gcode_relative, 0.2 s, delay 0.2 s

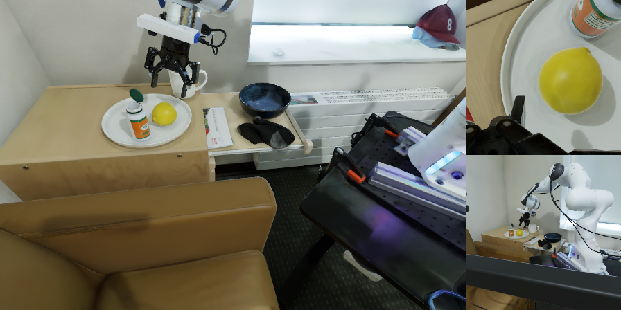R 635 349 140, -9 41 -91, 87 48 14, 88. Camera 103 629 498, 47 -50 -72, -69 -72 5

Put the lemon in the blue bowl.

G91 G1 X-0.7 Y6.4 Z-18.3 A0.0 B0.0 C0.0 S88.6
